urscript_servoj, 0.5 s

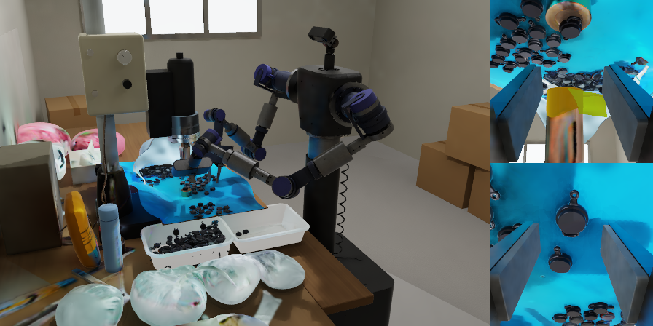R joints 115 -91 -84 -108 14 117 144, 416 -191 137, 21 29 -94, -82 57 -1, 35. L joints 34 96 -57 -59 -58 69 -139, 556 -110 203, 0 -77 -64, 100 0 1, 36. Camera 935 1678 930, -32 -88 -34, -94 34 0
servoj([2.0123, -1.5859, -1.4684, -1.8934, 0.2516, 2.0476, 2.5156]) # right
rq_move(155) # right
servoj([0.5971, 1.6842, -0.9901, -1.0289, -1.0195, 1.2006, -2.4174]) # left
rq_move(153) # left

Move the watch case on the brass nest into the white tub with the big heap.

servoj([2.0053, -1.5874, -1.4793, -1.8709, 0.2472, 2.0167, 2.5150]) # right
rq_move(159) # right
servoj([0.5954, 1.7178, -0.9749, -0.9643, -1.0142, 1.1528, -2.3932]) # left
rq_move(155) # left
